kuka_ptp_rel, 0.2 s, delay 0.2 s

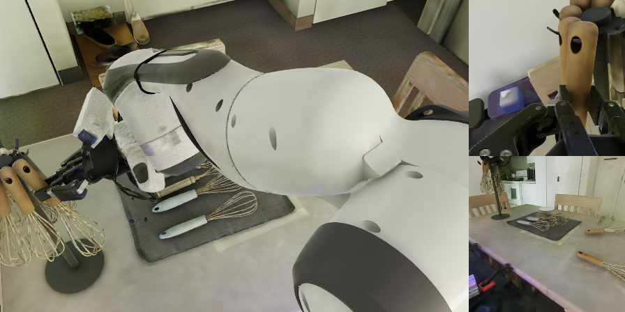R joints 12 -5 8 -135 88 124 73, 479 356 362, 10 92 -38, 93 -23 -30, 23. Camera -28 204 958, 59 -24 -77, -37 -93 0

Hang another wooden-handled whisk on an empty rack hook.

PTP_REL {A1 -0.16, A2 0.08, A3 0.16, A4 0.14, A5 -0.04, A6 0.00, A7 0.04}
GRIP(0.0)
